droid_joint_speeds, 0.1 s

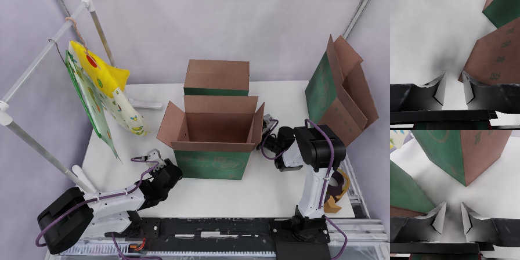R joints 6 120 33 70 -39 2, 395 -151 23, 67 71 -22, 67 -71 -23, 39. L joints -50 63 13 2 -40 -64, 219 172 38, 81 2 -58, 31 -87 39, 39. Camera -147 24 953, 53 5 -85, 3 -100 -5

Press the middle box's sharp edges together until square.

[0.03, 0.00, 0.00, 0.01, 0.01, 0.00, 0.53, -0.02, 0.00, 0.00, -0.02, -0.01, -0.02, 0.54]
